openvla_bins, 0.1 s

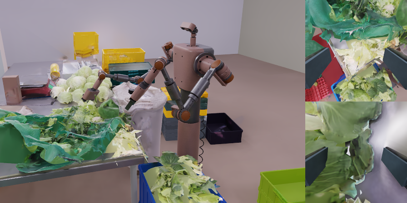R -556 33 2169, -56 79 25, 34 -6 94, 77. L -126 20 1514, -55 72 42, 27 -33 91, 78. Camera 825, 0 -94 -34

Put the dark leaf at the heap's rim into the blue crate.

128 130 129 128 128 128 254 128 128 128 128 128 128 253
